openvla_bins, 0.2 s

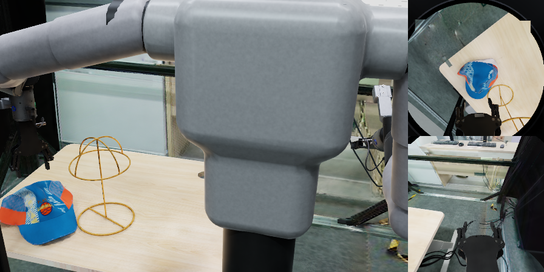R 470 31 1343, 11 17 98, 99 6 -12, 70. L -454 86 1264, 4 95 31, 77 -22 60, 70. Camera 781, 0 -90 -43

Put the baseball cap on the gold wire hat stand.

128 128 128 128 128 128 255 129 147 135 131 128 130 255
